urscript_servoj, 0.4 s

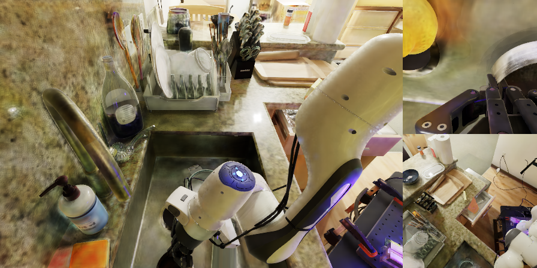R joints 30 56 18 -100 -34 178 2, 448 570 -116, 15 40 -90, -92 38 1, 7. Camera 267 618 494, 58 -44 -68, -59 -81 2
servoj([0.5246, 0.9824, 0.3131, -1.7539, -0.5874, 3.0990, 0.0382])
rq_move(235)

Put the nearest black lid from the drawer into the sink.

servoj([0.5715, 1.0318, 0.2807, -1.6950, -0.5960, 3.1275, 0.0465])
rq_move(255)
